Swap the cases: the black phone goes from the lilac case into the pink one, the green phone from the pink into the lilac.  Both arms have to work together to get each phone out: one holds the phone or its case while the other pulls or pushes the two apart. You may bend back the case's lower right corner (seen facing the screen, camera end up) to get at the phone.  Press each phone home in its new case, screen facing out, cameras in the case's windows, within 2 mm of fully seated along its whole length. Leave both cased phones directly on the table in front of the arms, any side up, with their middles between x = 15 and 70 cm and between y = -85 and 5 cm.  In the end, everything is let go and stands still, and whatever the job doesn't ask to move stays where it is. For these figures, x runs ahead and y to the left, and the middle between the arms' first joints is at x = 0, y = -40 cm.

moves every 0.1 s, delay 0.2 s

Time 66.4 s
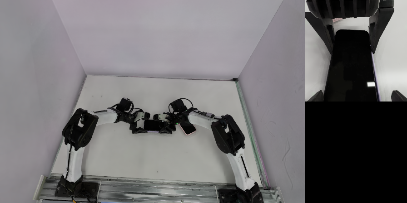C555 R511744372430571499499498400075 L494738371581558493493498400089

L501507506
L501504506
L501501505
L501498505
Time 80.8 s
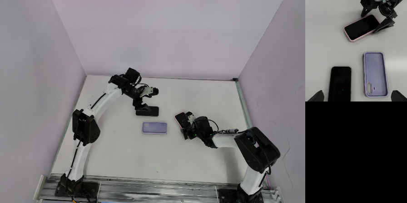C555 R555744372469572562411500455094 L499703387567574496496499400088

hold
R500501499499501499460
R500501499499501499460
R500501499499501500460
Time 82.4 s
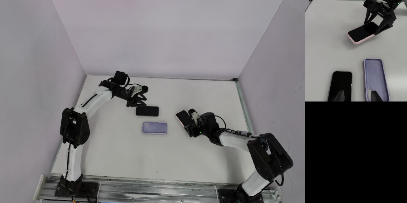C555 R555734370458570557415493447075 L492701389584554496497497400036

R463439517520481521490 L490465498503502481500
R462440519521481521490 L490464498503502480500
R461442519521480522490 L489463499503502480500
R458442520521478524490 L486464499502502478500
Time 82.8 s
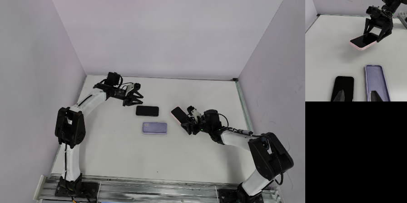C555 R548727372439558554427484434075 L488698391592540496498496400036

R455439520522477525490 L488464504502502477500
R454436518523476526490 L493463506503502477500
R454434515523476527490 L504466503504503477500
R455435512523475527490 L512471500504503477500
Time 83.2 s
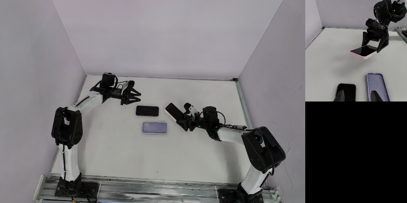C555 R539722377423543547441480422075 L485695393597524497499495400036

R455436509522476527490 L517480498503503478500
R458439505521476525490 L519488497502503479500
R467444502519481521490 L517495495500502483500
R471446497518481520490 L519496491500502483500
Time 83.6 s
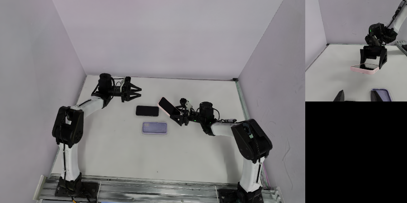C555 R529716382410522537459481411075 L486689397600505498498498400036

R474450494517481519490 L517492491500501484500
R475453494516482519490 L513489493501500485500
R479458493516483518490 L511489497501498488500
R483460491515484517490 L509485500502497491500
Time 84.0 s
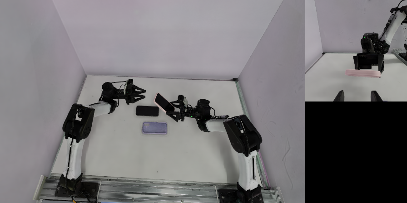C555 R522710385404506526474484405075 L492692395600493494494497400036

R485461490515484516490 L509484501502496493500
R488462490514486514490 L508486502501496495500
R491465490512490511490 L509491503500496496500
R494468490510493508490 L510494503499496496500
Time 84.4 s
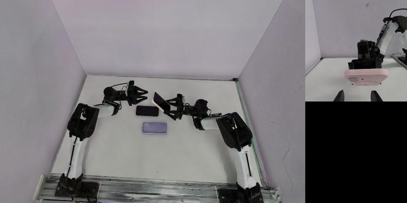C555 R518708386401494515485488402075 L494691394599487493493498400036

R495471492508496506490 L509495504499496497500
R495473494508497505490 L507496505499496497500
R495475496507498505490 L504496505499496497500
R495478497506498504490 L502496506499496497500
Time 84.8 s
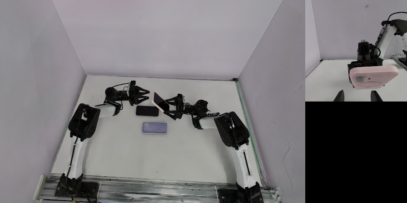C555 R517705384401488508493492401075 L497690393599486493492499400036

R497483498504499503490 L502497506499496497500
R499491499 L502496505499496498500
R501495500 L501496504499497498500
R502497501 L501496502
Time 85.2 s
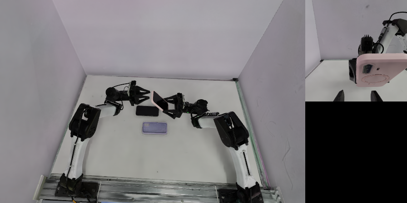C555 R515700383401484504496498400075 L497690394599485494493499400036

R501497501 L501497501
R501497501 L500498500
R501498501 L500498499
R501498501
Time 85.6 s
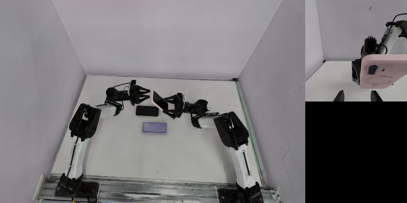C555 R515700383401484504496498400075 L498690395599484496496499400036

R501498501 L500499499
R501498501
R501498501
R501498501
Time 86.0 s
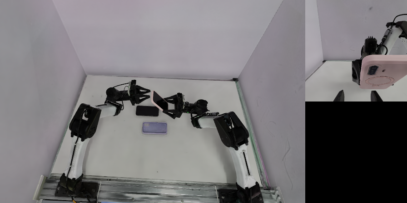C555 R515700383401484504496498400075 L498690395599484496496498400036

R501498501
hold
hold
R501502501
R501502501
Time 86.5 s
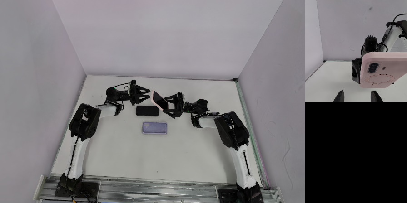C555 R515699383401484504496498400075 L498690395599484496496498400036

R500502500
hold
hold
hold
R501502501
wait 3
L503496499
L505491499
L508490499
L510489500
L509489500
L508488501
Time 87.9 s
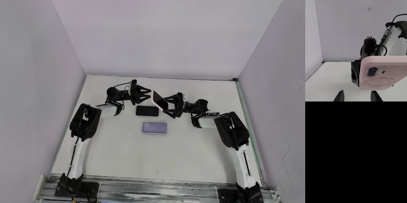C555 R515699383401484504496497400075 L499689395599484495495499400036

L506488502
L505487503501497499500
L505485503502497499500
L506484503502497499500
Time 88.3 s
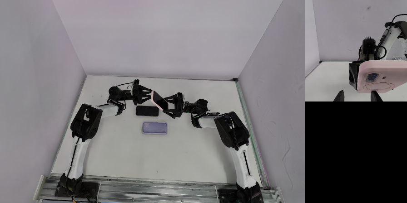C555 R515699383401484504496497400075 L502689394599485494493497400036

L506482504502496499500
L507481504502496499500
L507480504502496498500
L508478503502496498500
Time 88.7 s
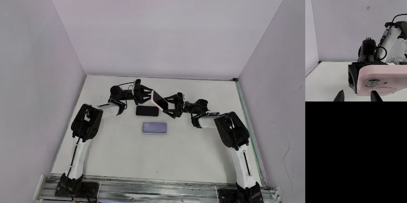C555 R515699383401484504496497400075 L503688394599485493492496400036

L505479503502496498500
L503481503502496498500
L502481501503497498500
L502480501503497498500
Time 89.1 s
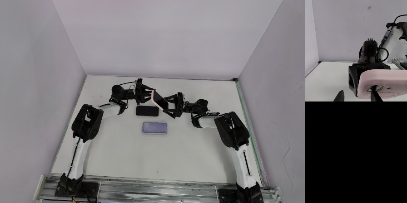C555 R516699383401484505495498400075 L505688394599485494493495400036

L502480501504497498500
L502480501504497498500
L501481501504497498500
R499502499 L501482500503497497500
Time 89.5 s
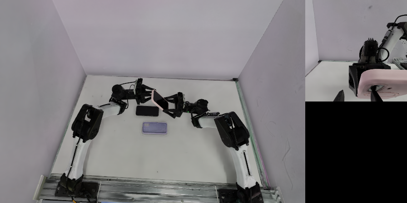C555 R516699383401484505495498400075 L505688394599486494493495400036

R498503499 L501486500503498498500
R498505498 L501490500502499498500
R497506498497498498490 L501494499
R497506498497498498490 L501495498
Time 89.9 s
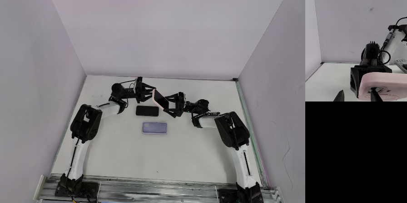C555 R516698384402482506494500400075 L505685395599485496495496400036

R497506498497498498490 L501495498
R497506498497498498490 L501495498
R498506498498498498490 L501495498
R498505498 L501496498
R498504499 L501496498
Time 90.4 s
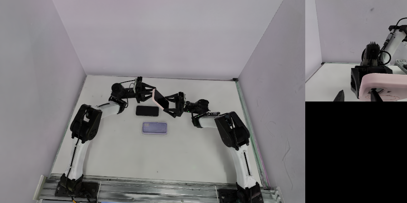C555 R516698384402482506494500400075 L505684395599485497496496400036

R498504499 L501496498
R498503499 L501496498
hold
L498503500
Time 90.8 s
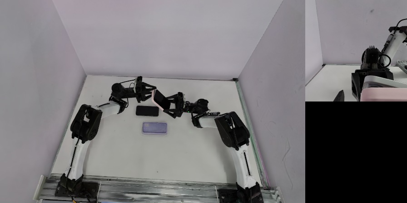C555 R516699383401485504496497400075 L506683395599483497497498400036

L498503500
L498503500
L498503500
L498504500
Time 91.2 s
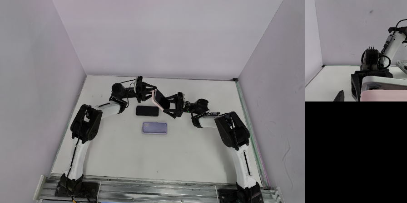C555 R516699383401485504496498400075 L506682395599483497496499400036

L493508500
L487511500
L484515500
L480519501
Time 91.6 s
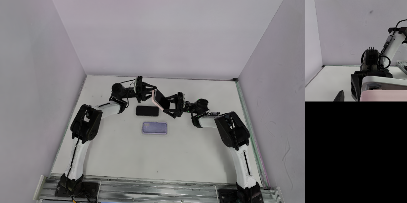C555 R516699383401484504496498400075 L506682394598483496496499400036

R502501502 L479524501
R504501503 L475528503497500502500
R507507500500502493490 L465533499496499508540
R509512495500502486490 L456538494495499513540
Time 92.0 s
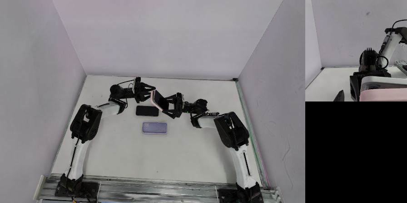C555 R514699382401484503497498400075 L504681393598481494494502400036

R507517484500502481490 L456544483495499517540
R508513483499504479490 L462539472498501518516
R507509483502504482490 L471537472499502516511
R502509476505502483490 L477551470495502516500
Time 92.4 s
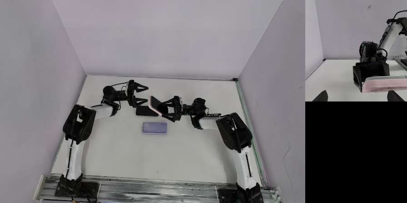C555 R514705378400497501499494400075 L494685390599489497497501400083

R499511468507501482490 L478566470491501518500
R497507471506500487490 L481569479488500515500
R496503472507498489490 L482562481488500514500
R496503473508498489490 L483558477490500514500
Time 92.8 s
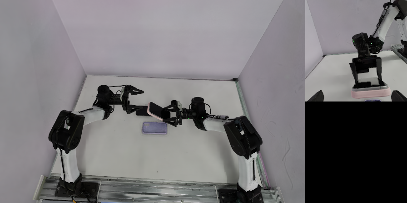C555 R515712372401517504494490401075 L489686381600499496496508400089

R496507469508499487490 L482563468489500516500
R495506467508499487490 L482561466489500516500
R492507464508497487490 L484562463490500516500
R492509466507497486490 L487566460489500517500
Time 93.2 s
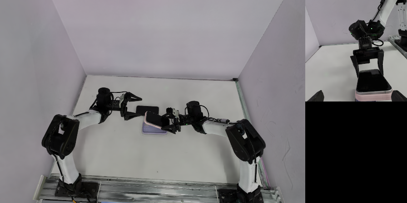C555 R514718365405530503493490401075 L486692375600508496496507400089

R495509472507498487490 L487567461488500516500
R496514473506499486490 L490567458488500517500
R495517474507499486490 L492566457489500517500
R496514478507499488490 L492563458489500516500
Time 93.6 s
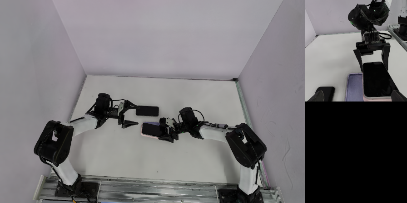C555 R510726353412548500495491401075 L483701366598520499497507400089

R496515482506498488490 L493564458490501517500
R496515488506498488490 L494564461490500517500
R497515492505498488490 L494563462490500516500
R495514496505498492490 L494561465490500516500
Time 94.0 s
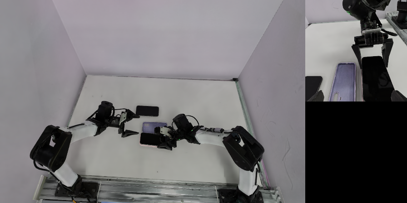C555 R509735345422563500494492400075 L483710357595531500497507400089

R493511500505498496490 L494556472491500515500
R493508503504498500490 L494550477492500514500
R493504504504498502490 L493547478491501513500
R491499504504498503490 L491545479490501512500
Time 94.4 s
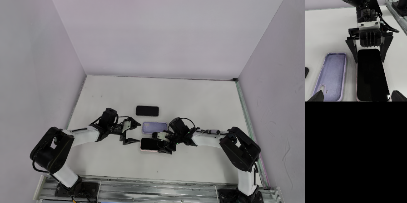C555 R510742342431573499494493400075 L485719350591541501498507400089

R490497504504498504490 L490545479489501512500
R490498504504498504490 L489545480489501512500
R490500504504498504490 L490546479488501513500
R491501504504498504490 L490547479488502514500
